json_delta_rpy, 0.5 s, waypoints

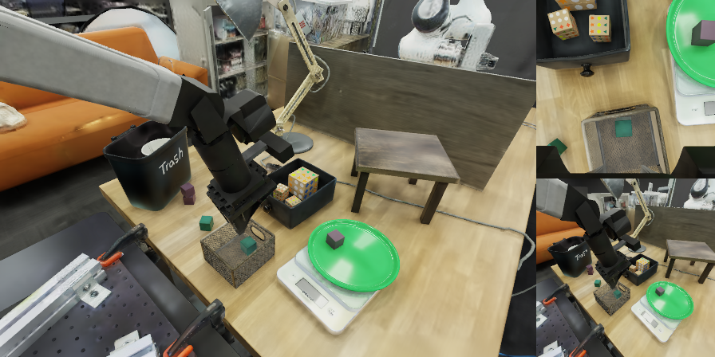R 428 -112 99, 33 -7 -94, -25 -97 -1, 37. Camera 188 -396 473, 62 52 -59, 64 -77 0

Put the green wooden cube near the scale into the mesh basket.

{"arm": {"position": {"x": -18.4, "y": 51.2, "z": 16.0}, "rotation": {"roll": 2.8, "pitch": 4.1, "yaw": -20.5}, "grip": 0.79}}
